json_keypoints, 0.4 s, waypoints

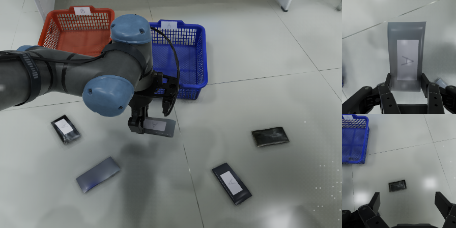R 367 -368 416, 49 0 -87, -2 -100 -1, 88. L 412 64 104, -1 0 -100, -99 17 1, 50. Camera 0 -3 703, 60 -2 -80, -1 -100 2
{"right": {"points": [308.9, -367.6, 521.2, 368.4, -314.1, 416.8, 366.1, -421.7, 415.8]}, "left": {"points": [412.4, 63.6, 224.2, 377.2, 69.5, 104.4, 446.1, 57.6, 104.0]}}

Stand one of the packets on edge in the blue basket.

{"left": {"points": [413.5, 63.5, 263.2, 398.6, 65.9, 143.3, 427.9, 60.8, 143.2]}}
